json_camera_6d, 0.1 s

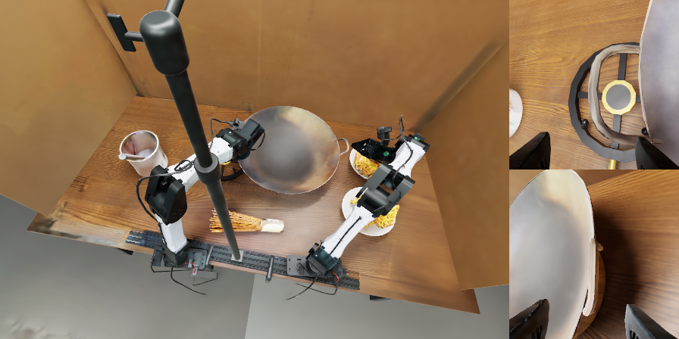R 414 -88 976, -60 -28 75, 72 20 66, 48. L -99 -96 943, -33 -20 92, 91 18 37, 49. Camera 984, 0 -51 -86
{"right": {"position": [0.414, -0.088, 0.976], "rotation": [0.335, -0.939, -0.082, 0.724, 0.201, 0.659], "gripper": 0.048}, "left": {"position": [-0.099, -0.096, 0.943], "rotation": [0.240, -0.964, -0.118, 0.912, 0.182, 0.369], "gripper": 0.049}}

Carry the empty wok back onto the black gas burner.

{"right": {"position": [0.414, -0.088, 0.976], "rotation": [0.334, -0.939, -0.081, 0.725, 0.201, 0.659], "gripper": 0.046}, "left": {"position": [-0.099, -0.096, 0.943], "rotation": [0.240, -0.964, -0.118, 0.912, 0.182, 0.369], "gripper": 0.048}}
